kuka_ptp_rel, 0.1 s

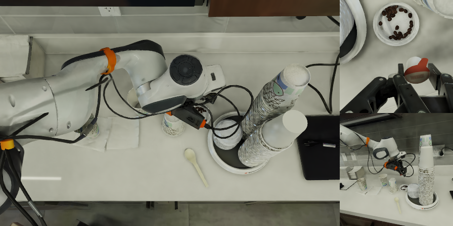R joints 42 53 -57 -101 67 139 -38, 718 -93 127, 32 -4 -95, 12 99 -1, 36. Camera 331 -176 953, 32 16 -93, 42 -91 -1

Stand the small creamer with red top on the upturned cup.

PTP_REL {A1 2.38, A2 -1.53, A3 -1.35, A4 -2.23, A5 -0.57, A6 0.49, A7 0.25}
GRIP(35.0)
